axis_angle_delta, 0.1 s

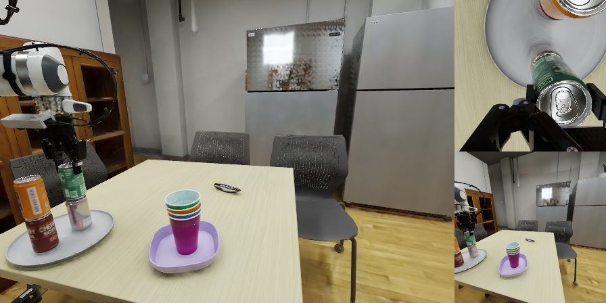R 501 292 201, 0 0 -100, 0 100 0, 58. Camera 1 -323 420, 94 23 -26, 23 -97 -3

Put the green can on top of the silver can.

position: 0.1 0.1 0.2; rotation: 0.26 0.13 0.96 0.4; gripper: 1.9
